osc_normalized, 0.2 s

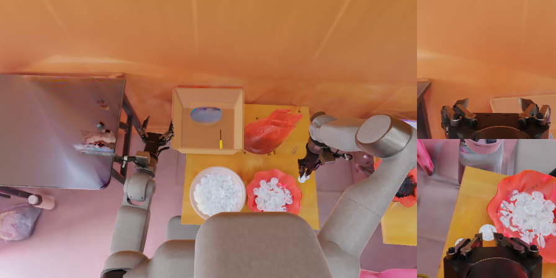R 342 -371 123, -35 1 -94, -17 98 8, 19. L 539 207 279, 96 -15 -26, -15 -99 1, 88. Camera 80 26 1328, 34 0 -94, -1 -100 0

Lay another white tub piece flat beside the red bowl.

[-0.017, -0.114, -0.100, -0.014, 0.047, 0.001, 0.71, 0.000, 0.000, 0.000, 0.000, 0.000, 0.000, -1.00]
